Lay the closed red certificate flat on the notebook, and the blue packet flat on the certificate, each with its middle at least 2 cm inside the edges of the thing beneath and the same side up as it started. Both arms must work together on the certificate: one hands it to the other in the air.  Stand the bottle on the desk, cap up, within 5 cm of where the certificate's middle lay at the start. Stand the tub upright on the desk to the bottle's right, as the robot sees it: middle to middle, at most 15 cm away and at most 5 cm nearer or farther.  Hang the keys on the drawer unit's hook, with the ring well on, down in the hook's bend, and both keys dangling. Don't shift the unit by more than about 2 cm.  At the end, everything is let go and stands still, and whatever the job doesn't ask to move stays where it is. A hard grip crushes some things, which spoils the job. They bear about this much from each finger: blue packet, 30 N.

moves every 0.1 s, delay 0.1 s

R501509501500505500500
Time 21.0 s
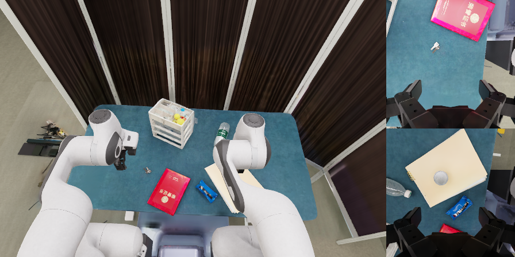C557 R553730355502600501503501400085e553646236 L430730357502600502497502400085e426646238

R502517503500511500500
R504529505500518500500
R505540506500523500500
R505547507499526501500
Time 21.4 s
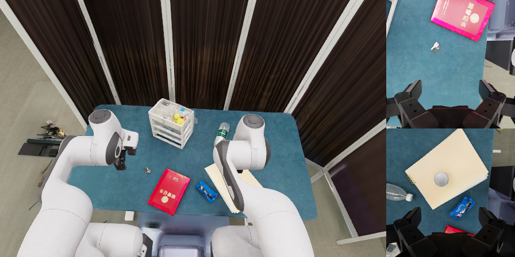C557 R553733356502600502493502400085e552645238 L430730357502600502497502400085e426646238

R505550507499527501500
R505550507499527501500
R505549507499528501500
R504549507499528501500
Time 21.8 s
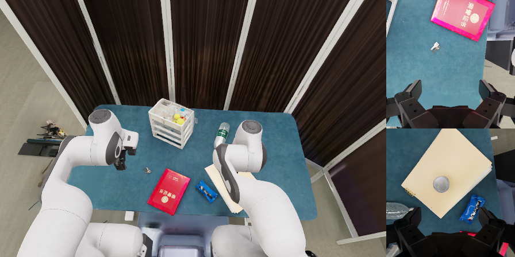C557 R555745358501600501468501405085e550642245 L430730357502600502497502400085e426646238

R504548507499528500500
R504548507500528500500
R504549507500528501500
R504549506499528501500
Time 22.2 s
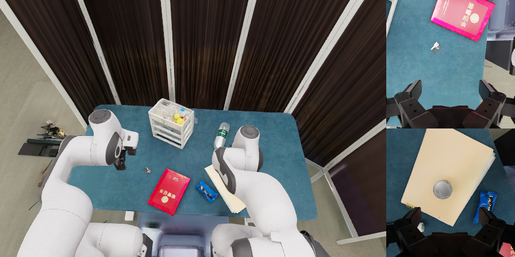C557 R556758361501600501444502417085e548639255 L430730357502600502497502400085e426646238

R505549506499528501500
R505549506499528501500
R504547506499527501500
R502537504499520501500
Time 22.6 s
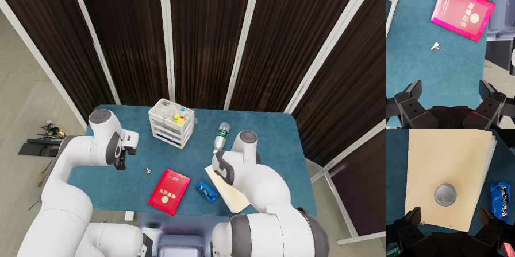C557 R558770363501600501424501435085e549637268 L430730357502600502497502400085e426646238

R502533504499518501500
R501529504500516501500
R502526505500515501500
R501524504500514500500
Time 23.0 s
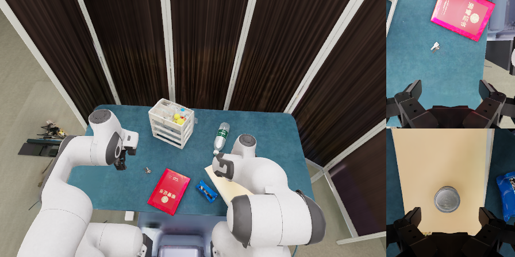C557 R559778363500600500414501449085e550637278 L430730357502600502497502400085e426646238

R501518503499510500500
R501516504499508500500
R501514504500507500500
R502514505500507500500
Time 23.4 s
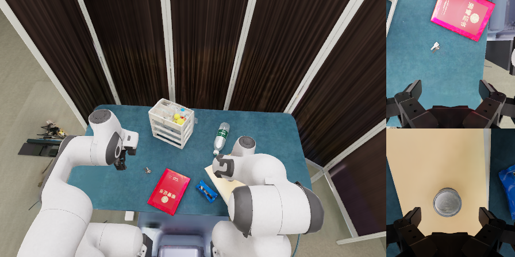C557 R559783364500600500409500458085e551638283 L430730357502600502497502400085e426646238

R502515504500507500500
R502515504500507500500
R502515504500506499500
R501512504499505499500
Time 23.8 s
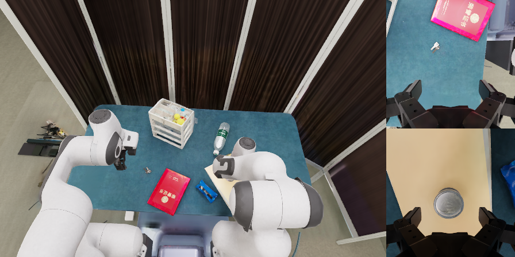C557 R560785364499600501407500464085e552638287 L430730357502600502497502400085e426646238

R501509503499503499500
R500506503
R500505503
R500505502
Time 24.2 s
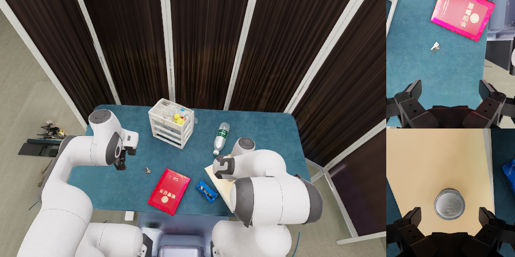C557 R560787365500600500406500466085e553639289 L430730357502600502497502400085e426646238

R501505502
R501505502
R501504501
R500502501
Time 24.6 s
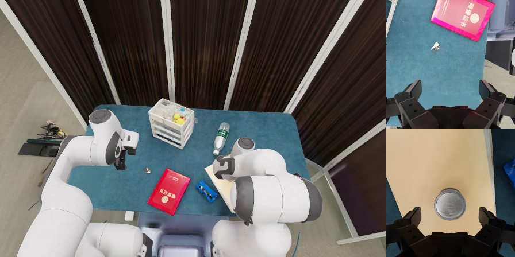C557 R560788365500600500406500467085e553639290 L430730357502600502497502400085e426646238

hold
hold
hold
hold
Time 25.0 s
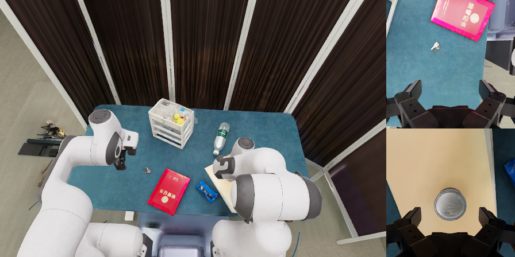C557 R560788365500600500406500467085e554639291 L430730357502600502497502400085e426646238

hold
R500511500
R499523501
R499535500
R499544499
R500539499
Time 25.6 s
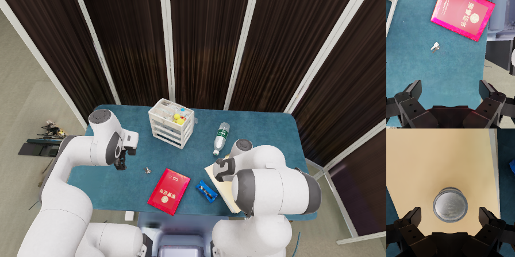C557 R559793366501600501406501466085e555641296 L430730357502600502497502400085e426646238

R501531500
R502519502
R501511504
R501505504
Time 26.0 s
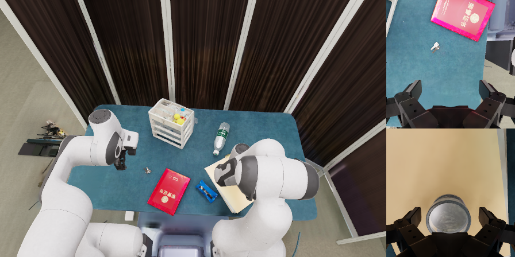C557 R559802365500600500406500467085e559644306 L430730357502600502497502400085e426646238

R500502503
R500501501500500500460
R500501501500500500460
R500501500500500500460
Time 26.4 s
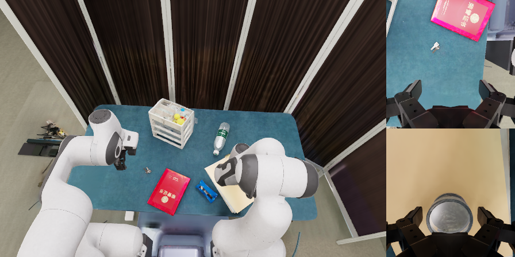C557 R559802366500600500406500467077e559645307 L430730357502600502497502400085e426646238

R500501500500500500460
R500501500500500500460
R500501500500500500460
R500489500500500500460
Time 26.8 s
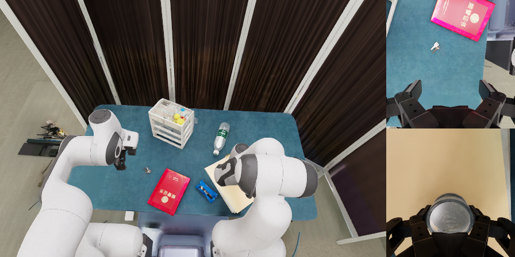C557 R559803366500600500406500466054e559645307 L430730357502600502497502400085e426646238

R500478500500500500460
R500467500500500500460
R501457498
R503463496
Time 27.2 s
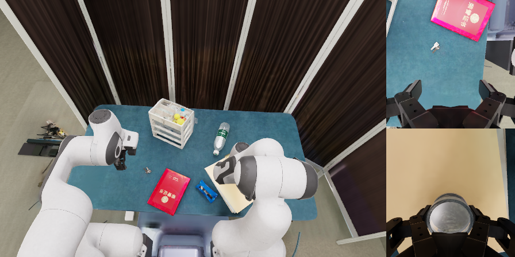C557 R559800367499600501405499469054e558644305 L430730357502600502497502400085e426646238

R505472494
R505483491
R505491488
R504494488
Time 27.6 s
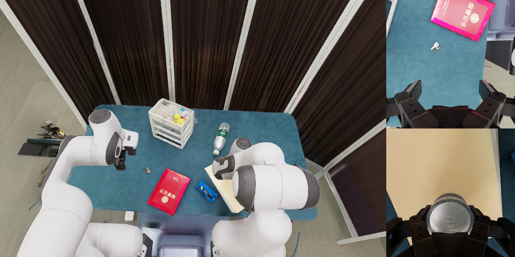C557 R559793369500600501405500468054e555641298 L430730357502600502497502400085e426646238

R504495490
R503495494
R501496497
R500497500
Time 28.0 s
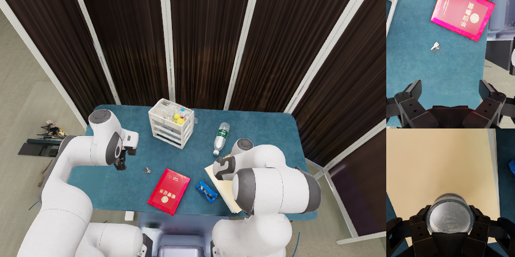C557 R560792366500600500406500467054e555640295 L430730357502600502497502400085e426646238

hold
hold
hold
R499502501
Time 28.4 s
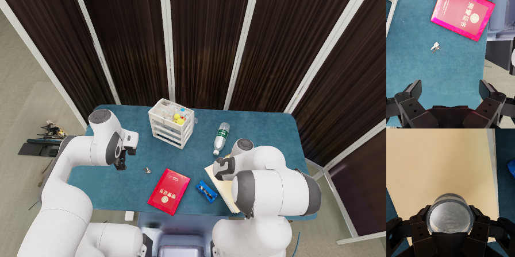C557 R560791366500600500406500467054e554640294 L430730357502600502497502400085e426646238

R499502501
R499502501
R499502501
R499502501
R499502501
R489496510
R478490518
R478490518
R471487524
R468485526
R465483529
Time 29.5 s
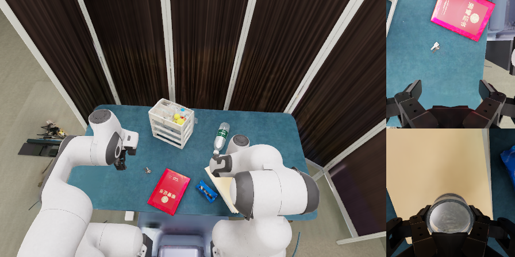C557 R554788370500600500406500465054e553640294 L430730357502600502497502400085e426646238

R462485532
R460488534
R460492534
R460501535
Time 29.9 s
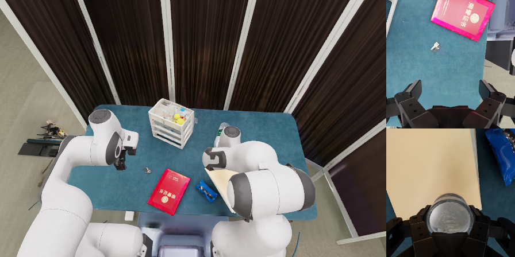C557 R543783378500600501406500465054e552640295 L430730357502600502497502400085e426646238

R462508535
R463514535
R464521535
R464525535
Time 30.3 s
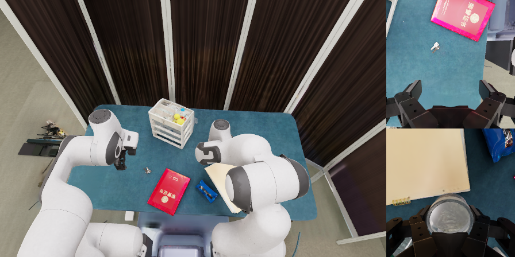C557 R532783387499600501406500465054e551643303 L430730358502600502497502400085e426646238

R466528534
R467530534
R468531535
R470531535
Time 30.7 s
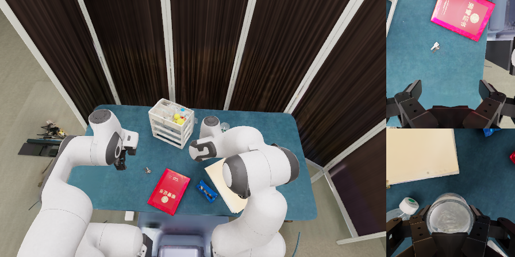C557 R522790394499600500406499465054e550648314 L430730358502600502497502400085e426646238

R477535530
R485539524
R493533518
R497526514
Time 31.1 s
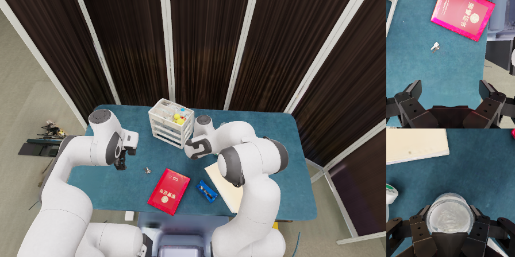C557 R515799400499600498406498465054e548655324 L430730358502600502497502400085e426646238

R499517513503502499490
R499510512503501499490
R499505511504501499490
R499503510504501499490
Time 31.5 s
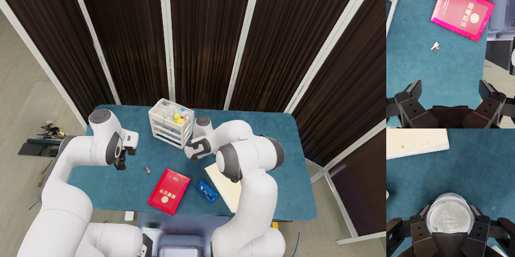C557 R515804401499600497406498466054e548659328 L430730358502600502497502400085e426646238

R499503509503501499531
R499504508503502498531
R499504508503501498531
R499504507502501499523
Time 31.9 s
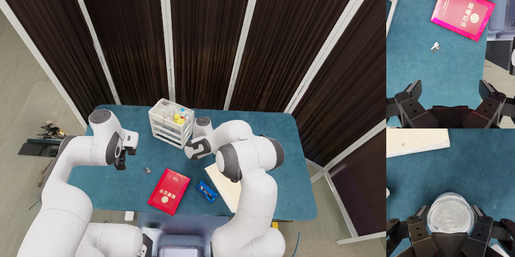C557 R515804402499600498406499466066e548659328 L430730358502600502497502400085e426646238

R499503505501501500515
R500502503501501500506
R501485502
R501467500
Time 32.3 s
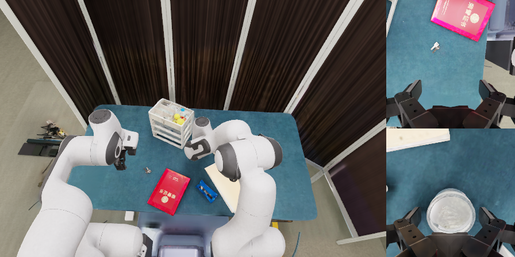C557 R515804403500600500406500467085e547659328 L430730358502600502497502400085e426646238

R500451499
R501439495
R513445484498496500500
R527457474497491500500
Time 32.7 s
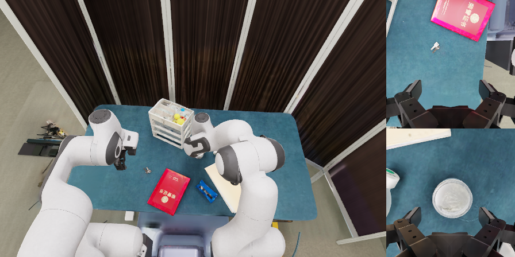C557 R514795407500600503405501468085e547656324 L430730358502600502497502400085e426646238

R540470464497487500500
R547478457496486500500
R546481456496486500500
R543479456497486501500
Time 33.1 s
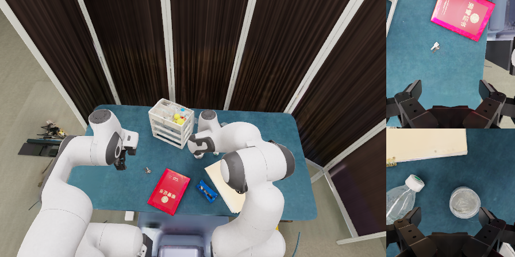C557 R523787402501600502409502459085e550649316 L430730358502600502497502400085e426646238

R542478456498485501500
R540478457498485501500
R541478457499485500500
R541478457499485500500
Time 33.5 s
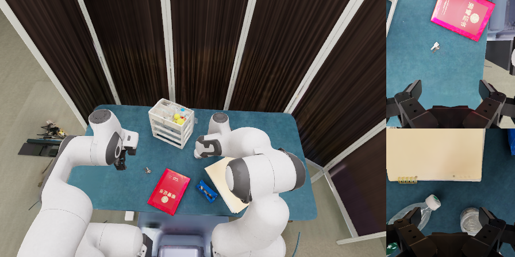C557 R535783395500600501415501448085e552645307 L430730358502600502497502400085e426646238

R540479458499485500500
R541479458499485501500
R542480457499485501500
R542480458498485500500
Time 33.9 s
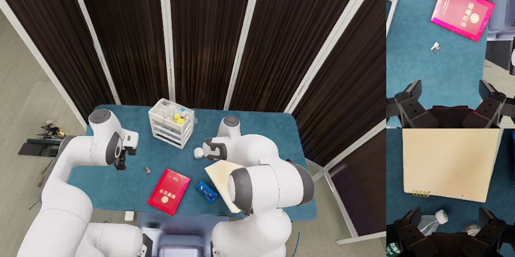C557 R546778387500600502422501437085e553641297 L430730358502600502497502400085e426646238

R541481457498486500500
R538482459498486500500
R533483461498487501500
R527485464498489501500
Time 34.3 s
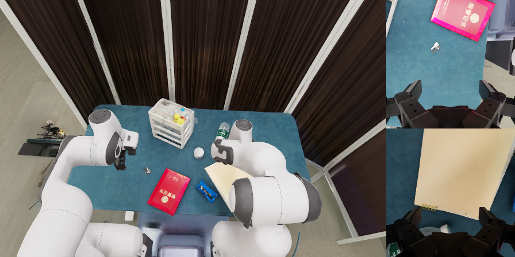C557 R558774380501600502430502428085e552639288 L430730358502600502497502400085e426646238

R517489470498492502500
R513491473498493502500
R511493474498494502500
R511494475498494502500
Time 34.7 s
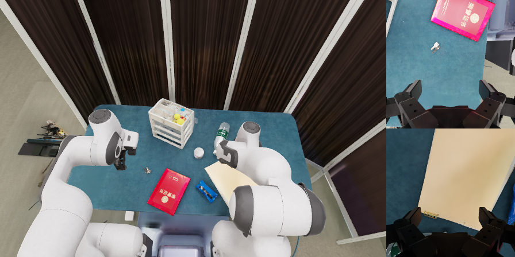C557 R564771376501600502435502424085e552638282 L430730358502600502497502400085e426646238

R511494476498494502500
R510494477498495502500
R508494478498495502500
R508494478498495502500
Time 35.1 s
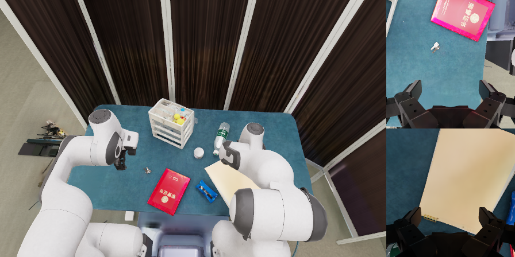C557 R567770374501600502438502421085e552637280 L430730358502600502497502400085e426646238

R508494478498495502500
R505495479498496502500
R503496480498497502500
R501497482498497502500
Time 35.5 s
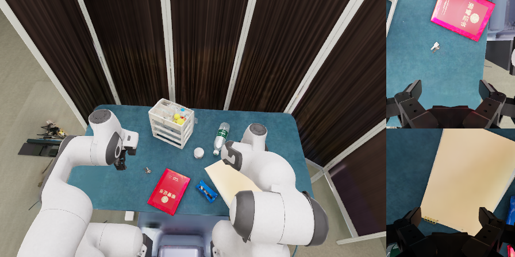C557 R569769372501600502440502420085e552637278 L430730358502600502497502400085e426646238

R500498483498497502500
R500498483498498502500
R500498485
R500498490
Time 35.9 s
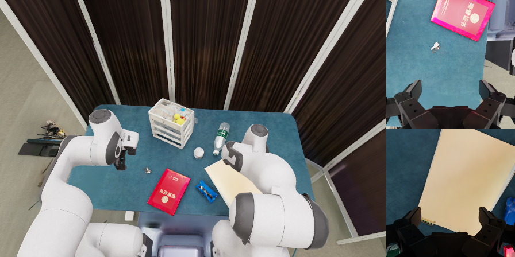C557 R570769370500600500441500419085e551637276 L430730358502600502497502400085e426646238

R499498495
R498499499
R498500501
R499501502
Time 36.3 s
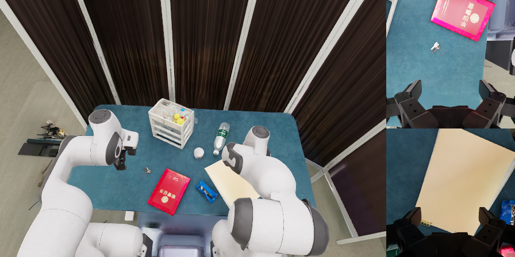C557 R570768367499600500442500419085e550637274 L430730358502600502497502400085e426646238

R500502502
R501502502
R501502502
R500502502
R500502502
R500502502
R500501502
R500501502
R500500503
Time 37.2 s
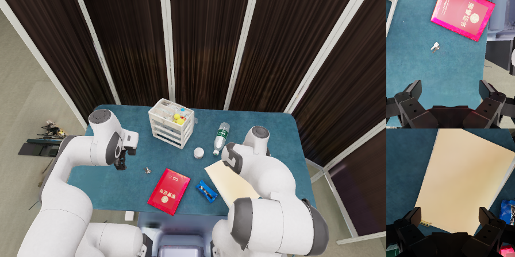C557 R569769367499600500442500419085e550637274 L430730358502600502497502400085e426646238

R500500503
R500499503
R500499503
hold
hold
